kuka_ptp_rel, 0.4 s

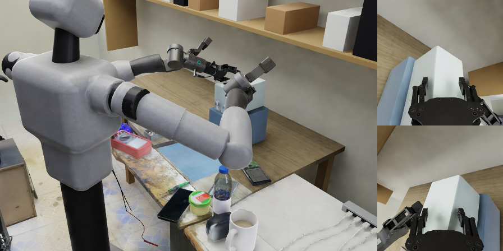R joints 45 58 -44 -98 114 11 -27, 629 -257 281, 91 27 -31, 1 -77 -64, 59. L joints -64 -3 51 -58 -102 19 33, 660 -181 279, 69 -61 -39, -20 -68 70, 61. Camera -657 -843 831, 74 49 -47, 56 -83 1

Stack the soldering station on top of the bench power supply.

R: PTP_REL {A1 -1.32, A2 0.30, A3 -0.18, A4 0.39, A5 -0.23, A6 -0.72, A7 0.48}
R: GRIP(53.7)
L: PTP_REL {A1 -0.60, A2 1.13, A3 3.24, A4 0.45, A5 -2.26, A6 -2.04, A7 -0.13}
L: GRIP(55.8)
